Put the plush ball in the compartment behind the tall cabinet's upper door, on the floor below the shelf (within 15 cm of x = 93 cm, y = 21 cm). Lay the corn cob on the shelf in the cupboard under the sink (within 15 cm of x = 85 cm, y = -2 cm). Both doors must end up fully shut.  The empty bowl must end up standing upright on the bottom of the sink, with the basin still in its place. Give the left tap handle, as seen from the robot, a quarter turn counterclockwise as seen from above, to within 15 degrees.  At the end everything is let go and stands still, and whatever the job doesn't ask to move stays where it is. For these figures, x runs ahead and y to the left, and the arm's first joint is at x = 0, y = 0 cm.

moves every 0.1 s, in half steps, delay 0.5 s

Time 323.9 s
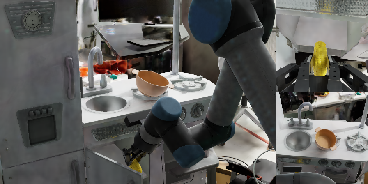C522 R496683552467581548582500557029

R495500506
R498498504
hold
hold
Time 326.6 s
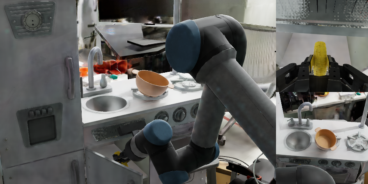C522 R487692569462566565586500551029

R481522530525500514490
R484518525521500512490
R483516527523498512490
R483516528523498514490
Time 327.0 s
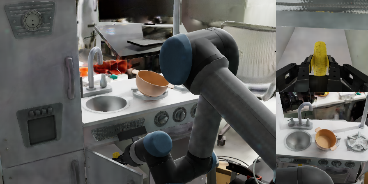C522 R485695573459558570586500550029

R486514525519498512490
R483514527517496510490
R481514530513496507490
R479516534511494507490
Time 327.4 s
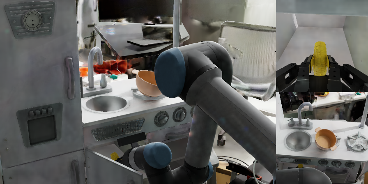C522 R483698577456550575586500550029

R476516536509494507490
R479516534508494505490
R483518530506496505490
R488518525
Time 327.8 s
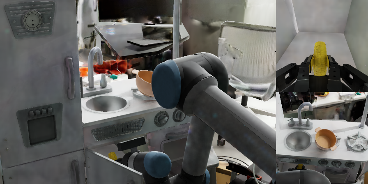C522 R481699580453541578586500551029

R492516517502498502528
R497512512502500500528
R499508506500500500528
R502506504500500500528
